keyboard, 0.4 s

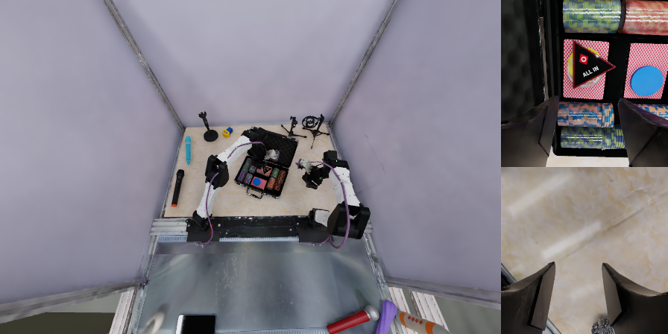R 296 861 379, -43 87 22, 47 1 88, 53. L 35 875 515, 46 87 -18, -36 0 -93, 69. Camera 978, -4 87 49, 100 4 0

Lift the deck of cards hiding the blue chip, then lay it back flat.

R> x1 L> d6 f13 w4 j1 x1
